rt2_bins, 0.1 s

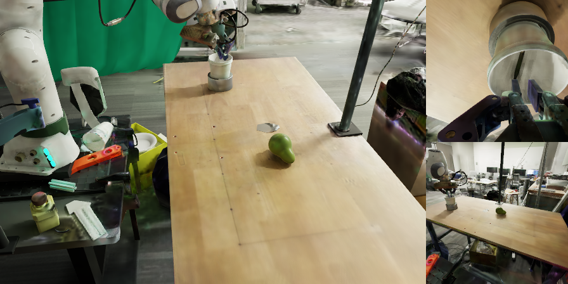R 550 330 121, 30 28 -91, -71 71 -1, 13. Camera 403 -874 612, 7 81 -59, 100 -9 0

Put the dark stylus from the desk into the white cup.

0 130 130 145 128 128 128 96
